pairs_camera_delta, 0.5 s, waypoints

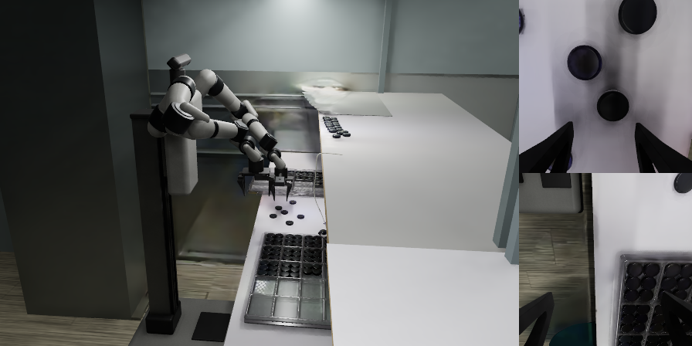R -10 75 1714, 3 94 34, 100 1 -10, 89. L 91 110 1973, 0 99 16, -100 -2 9, 50. Camera 826, 0 -94 -34

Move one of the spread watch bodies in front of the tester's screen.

L: position x=-5 y=+31 z=+8 rotation rx=+0.0 ry=+0.2 rz=+1.0 grip=+1
